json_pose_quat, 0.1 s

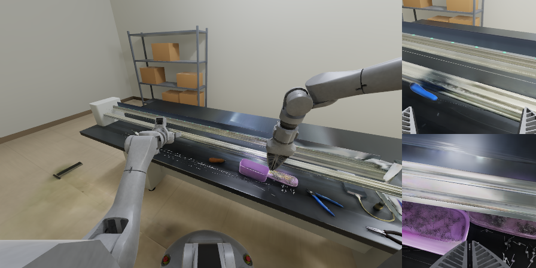R 278 -300 94, 14 -5 -99, -31 -95 0, 2. L 520 213 139, 91 -1 -42, -2 -100 0, 119. Base. Camera -234 26 574, 87 0 -50, 0 -100 -1
{"right": {"position": [0.278, -0.300, 0.094], "rotation": [0.012, 0.985, -0.157, 0.075], "gripper": 0.002}, "left": {"position": [0.520, 0.213, 0.139], "rotation": [0.004, 0.843, -0.007, 0.538], "gripper": 0.119}, "base": [0.000, 0.000, 0.000]}

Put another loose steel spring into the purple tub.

{"right": {"position": [0.295, -0.279, 0.089], "rotation": [0.015, 0.979, -0.184, 0.091], "gripper": 0.000}, "left": {"position": [0.519, 0.213, 0.139]}}
